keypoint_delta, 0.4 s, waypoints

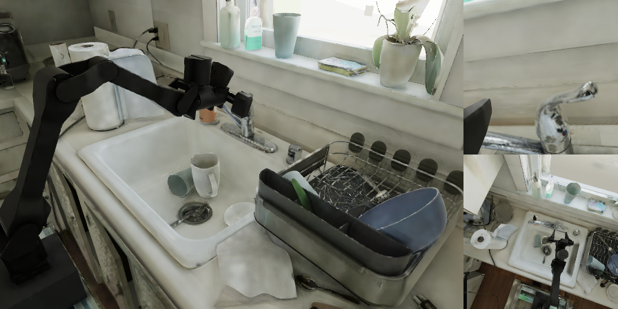R 12 327 879, 57 18 80, 78 19 -60, 86. Camera 533, 0 52 85, 100 0 0

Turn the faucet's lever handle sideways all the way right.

R390481470510521494509491486
